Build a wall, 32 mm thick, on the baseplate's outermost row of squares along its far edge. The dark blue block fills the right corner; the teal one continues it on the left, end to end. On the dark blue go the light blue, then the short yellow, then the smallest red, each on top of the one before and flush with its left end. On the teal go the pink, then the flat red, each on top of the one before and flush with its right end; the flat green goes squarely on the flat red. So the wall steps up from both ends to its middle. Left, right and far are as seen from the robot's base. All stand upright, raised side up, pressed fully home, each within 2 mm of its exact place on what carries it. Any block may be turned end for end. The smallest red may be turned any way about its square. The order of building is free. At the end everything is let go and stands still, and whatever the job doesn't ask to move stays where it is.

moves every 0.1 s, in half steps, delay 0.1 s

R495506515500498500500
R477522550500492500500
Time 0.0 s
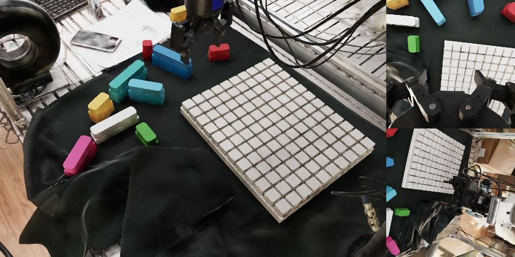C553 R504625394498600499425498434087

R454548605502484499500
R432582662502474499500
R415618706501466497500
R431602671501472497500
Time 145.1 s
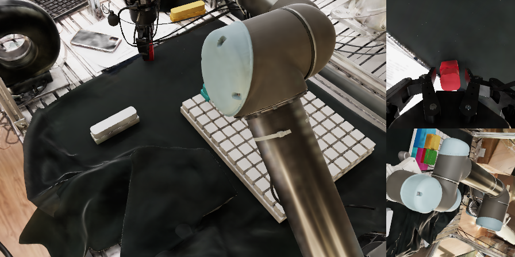C553 R467674454500600499510501599056

hold
R501502502
hold
hold
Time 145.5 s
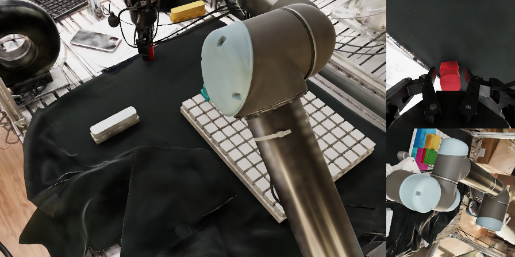C553 R467675454500600499510501599056

hold
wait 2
R500496500
hold
hold
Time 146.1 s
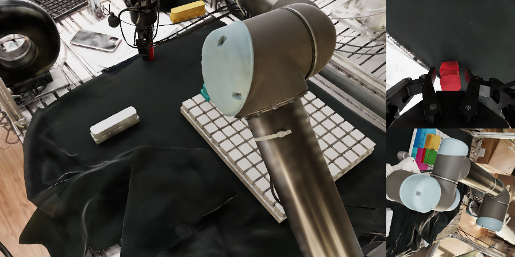C553 R467675454500600500510500599056

hold
R500500500500500500460
R500502500500500500460
R500502500500500500460
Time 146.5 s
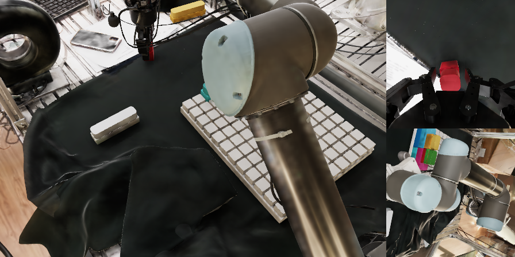C553 R467675454500600500510500599056

hold
R500502500500500500460
R500502500500500500464
R500490500500500500469
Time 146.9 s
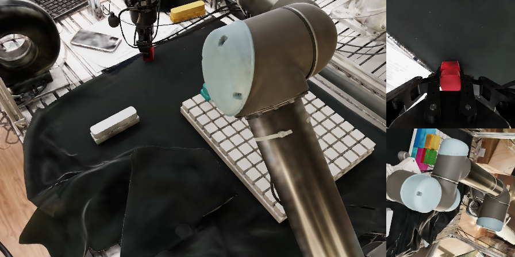C553 R467675454500600500510500599032

R500478500500500500469
R500466500500500500469
R500456500
R500450500
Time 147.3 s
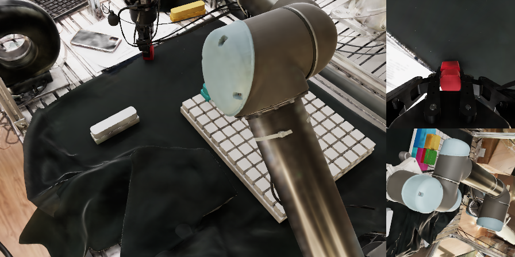C553 R467673454500600500510500599032

R500458500
R500470500
R500482500
R500490500
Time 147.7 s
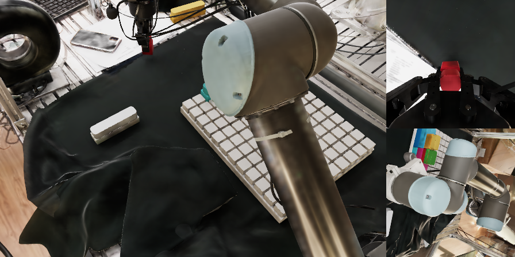C553 R467668454500600500510500599032

R500494500
hold
hold
hold
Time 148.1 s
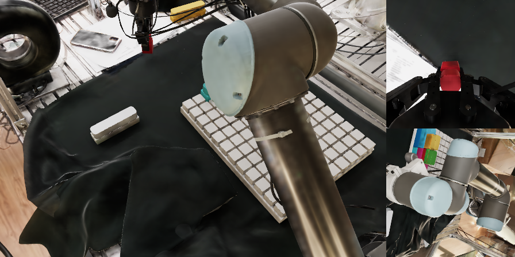C553 R467667454500600500510500599032

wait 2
R506496500
R525482500500494500490
R556460497500486500490
R593434493500476500490
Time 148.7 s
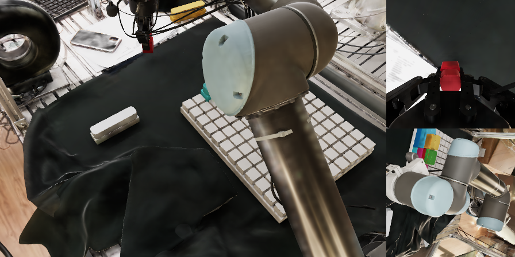C553 R468666455500600500509500600032

R628410485500466500490
R658392474500458500490
R685380458500450500490
R704376441500444500490
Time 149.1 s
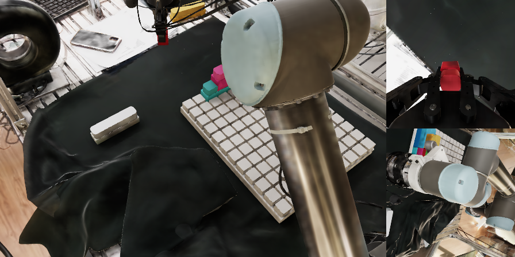C553 R482657453500600500497500600032

R714378423500440500490
R715386406500438500490
R710400392500440500490
R694414383500442500490
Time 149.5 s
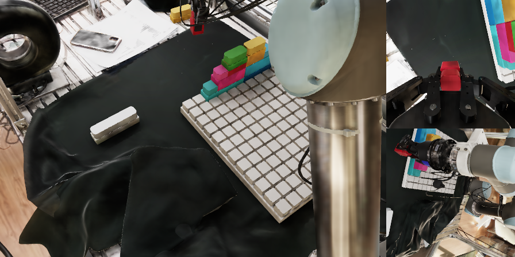C553 R507642445500600500473500596032

R675432381500446500490
R649448388500452500490
R621462403500460500490
R586476425500472500490
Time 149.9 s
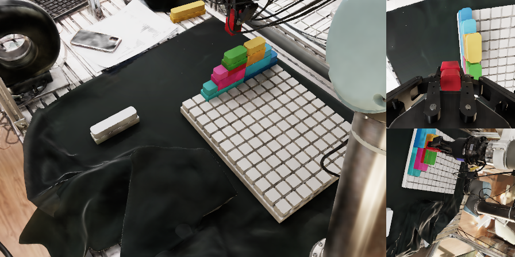C553 R528633432500600499452501588032

R555486451500482500490
R531494472500490500490
R516498486
R508498493
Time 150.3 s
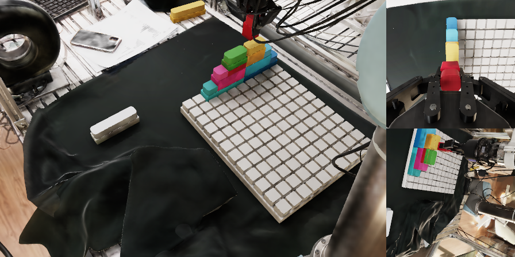C553 R537630425500600499444501583032

R503500497
hold
hold
hold
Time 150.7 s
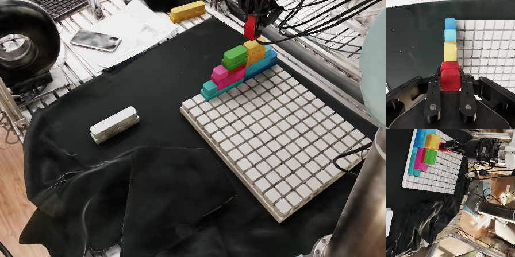C553 R537630424500600499443501582032

hold
R500510500
R500520500
R499526498
R499530498
R499530498
R499528498
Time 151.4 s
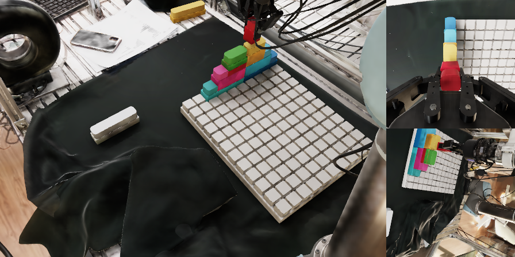C553 R537633424500600500443501582032

R500526500
R498524501
R498522501
R498522501
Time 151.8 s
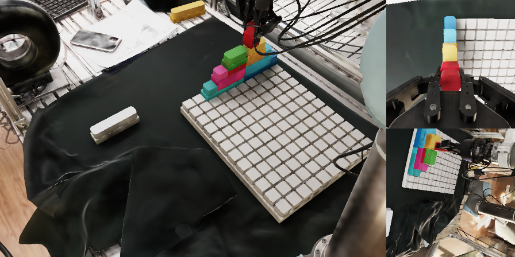C553 R537636424500600500443500582032

R498520501
R500518500
R500518500
R500516500
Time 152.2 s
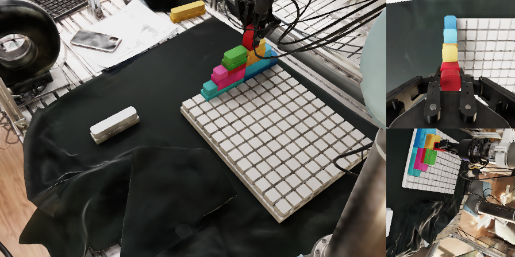C553 R537638424500600500443500582032

R500516500
R499516498
R500514500
R500514500
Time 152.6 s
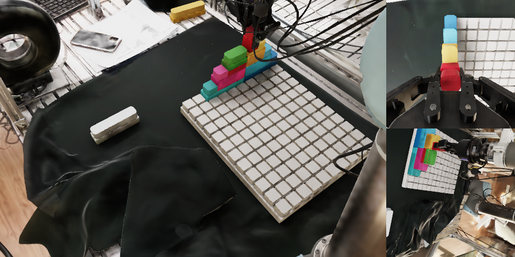C553 R537639424500600500443500582032

R500512500
R500514500
R500514500
R500514500
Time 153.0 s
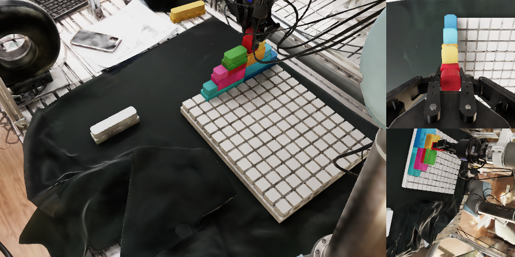C553 R537640424500600500443500582032

R500514500
R500512500
R500512500
R500512500
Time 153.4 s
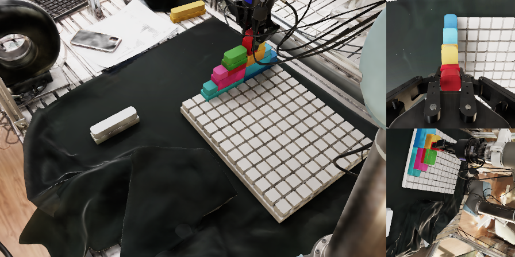C553 R537641424500600500443500582032

R500510500
R500508500
R500508500
R500506500
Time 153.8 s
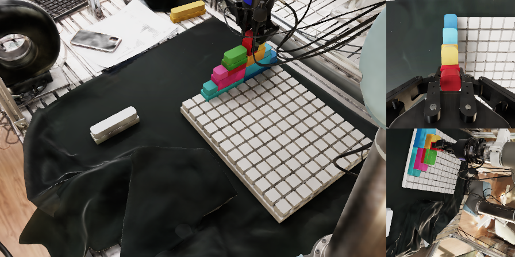C553 R537642424500600500443500582032

R500506500
R500504500
R500504500
R500504500
R500504500
R499504498
R499504498
R499504498
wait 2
R500502500500500500539
R500502500500500500539
R500500500500500500539
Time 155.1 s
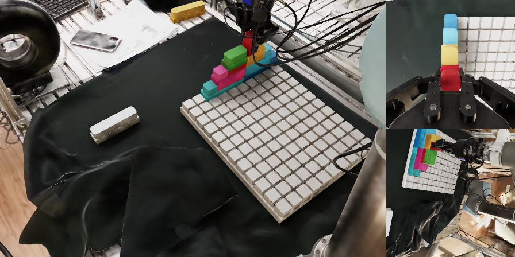C553 R537642424500600500443500582032

R499500498500500500539
R499488498500500500538
R500474500500500500523
R500462500500500500509
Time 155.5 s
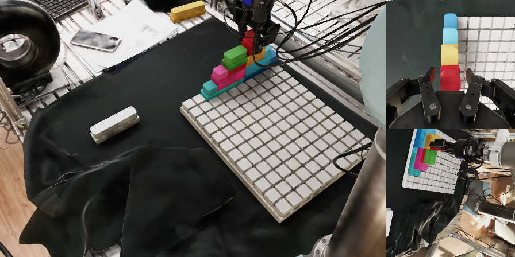C553 R537643424500600500443500582066

R500452500
R500448500
R500450500
R500448500
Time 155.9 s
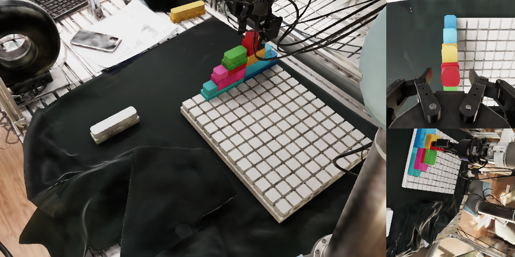C553 R537638424500600500443500582070

R500448500
R500446500
R500446500
R500444500
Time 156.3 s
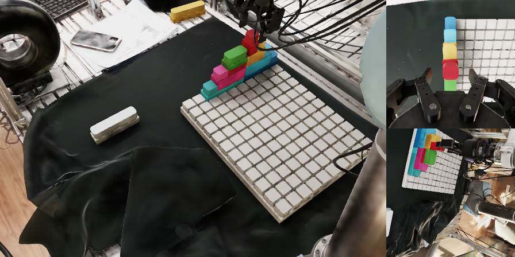C553 R537633424500600500443501582070

R500448500
R500460500
R500472500
R500482500
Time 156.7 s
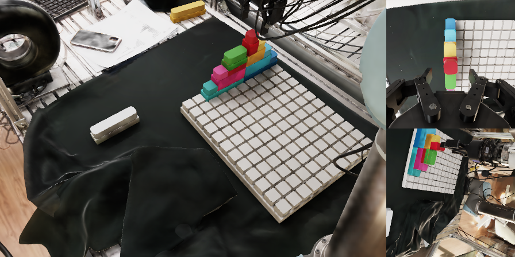C553 R537627424500600500443500582070

R500490500
R500494500
hold
hold
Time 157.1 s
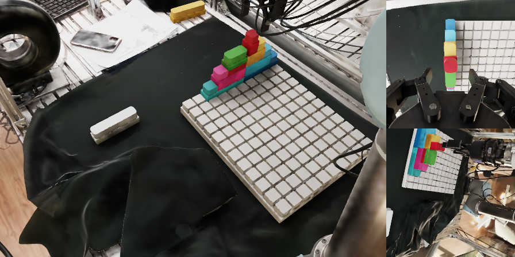C553 R537625424500600500443500582070

hold
hold
hold
hold
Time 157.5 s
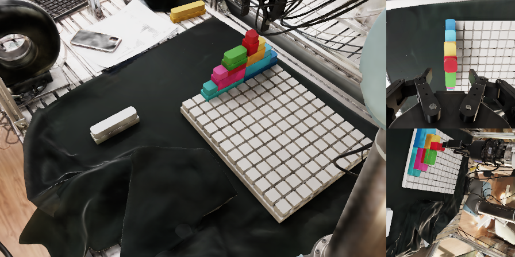C553 R537625424500600500443500582070

hold
hold
hold
hold
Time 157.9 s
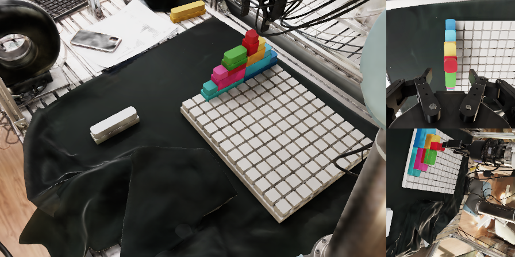C553 R537625424500600500443500582070

hold
hold
hold
hold
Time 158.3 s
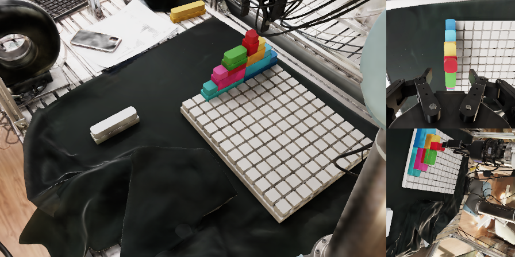C553 R537626424500600500443500582070

done
